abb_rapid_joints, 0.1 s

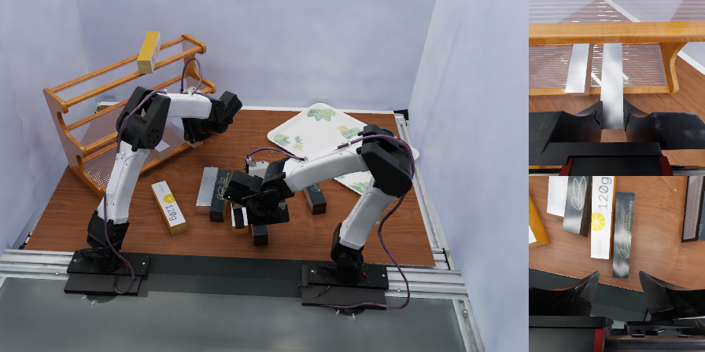R joints 82 75 43 -39 38 60, 116 -70 84, 64 17 -75, 25 -97 -1, 84. L joints -33 127 97 -43 -62 -69, 465 169 93, 59 66 -46, 74 -67 -1, 31. Camera -719 -123 1005, 74 3 -67, 5 -100 1
T_ROB_R: MoveAbsJ [81.7,74.6,42.8,-38.5,37.5,60.1], vmax, fine, tool0;
T_ROB_R: g_MoveTo 84.0;
T_ROB_L: MoveAbsJ [-32.9,126.5,97.5,-42.7,-61.7,-69.2], vmax, fine, tool0;
T_ROB_L: g_MoveTo 30.9;

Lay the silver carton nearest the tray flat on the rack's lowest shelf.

T_ROB_R: MoveAbsJ [82.0,75.8,42.6,-38.0,41.9,62.8], vmax, fine, tool0;
T_ROB_R: g_MoveTo 84.6;
T_ROB_L: MoveAbsJ [-32.9,126.2,97.7,-43.2,-61.8,-69.6], vmax, fine, tool0;
T_ROB_L: g_MoveTo 0.0;
